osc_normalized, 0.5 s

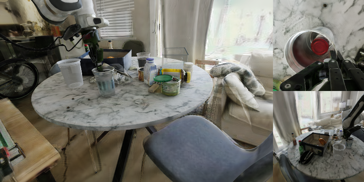R 453 -150 116, -6 -23 -97, 26 93 -24, 6. Camera 84 -662 289, 70 57 -44, 61 -79 -5

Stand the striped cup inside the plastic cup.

[-0.010, -0.036, 0.066, -0.134, 0.032, 0.002, 0.85]
